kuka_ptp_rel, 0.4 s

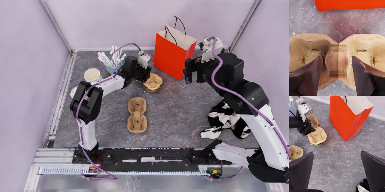R joints 35 63 93 -50 17 3, 263 -171 415, 90 29 -33, 33 -94 6, 86. L joints -28 113 76 4 10 7, 465 30 101, 64 -55 -53, -65 -76 0, 52. Camera -172 4 953, 49 3 -87, 1 -100 -3

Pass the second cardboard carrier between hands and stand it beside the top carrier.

L: PTP_REL {A1 0.23, A2 0.93, A3 -1.72, A4 2.71, A5 0.74, A6 0.25}
L: GRIP(51.8)
